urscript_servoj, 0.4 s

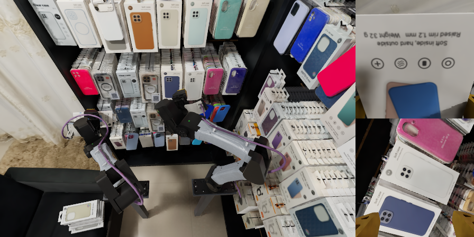R joints 55 68 63 -32 75 94, 282 -85 631, 91 -38 -16, -33 -44 -83, 66. L joints 38 55 26 9 13 -67, 285 383 486, 86 38 -35, 43 -15 89, 87. Camera -245 -3 1192, 60 -5 -80, -5 -100 2
servoj([0.9616, 1.1848, 1.0910, -0.5552, 1.3046, 1.6410]) # right
rq_move(74) # right
servoj([0.6575, 0.9602, 0.4452, 0.1499, 0.2306, -1.1708]) # left
rq_move(15) # left

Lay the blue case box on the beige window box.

servoj([0.8433, 1.0991, 1.1039, -0.6216, 1.3280, 1.3686]) # right
rq_move(73) # right
servoj([0.7848, 1.0557, 0.4830, 0.0974, 0.1798, -0.9855]) # left
rq_move(26) # left
